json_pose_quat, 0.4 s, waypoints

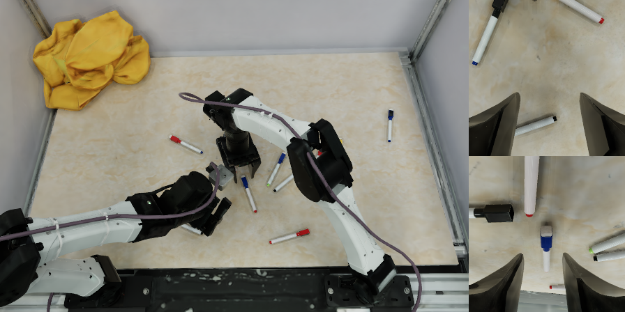R 297 -16 41, -6 -1 -100, 30 -96 -1, 39. L 186 66 74, 50 -46 -74, -68 -73 0, 61. Camera -162 -22 975, 48 3 -87, 0 -100 -3
{"right": {"position": [0.297, -0.016, 0.041], "rotation": [0.001, -0.988, -0.150, 0.030], "gripper": 0.039}, "left": {"position": [0.186, 0.066, 0.074], "rotation": [0.130, 0.868, -0.342, 0.337], "gripper": 0.061}}

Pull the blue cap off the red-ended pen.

{"right": {"position": [0.293, -0.021, 0.007], "rotation": [-0.014, -0.987, -0.149, 0.050], "gripper": 0.038}, "left": {"gripper": 0.060}}
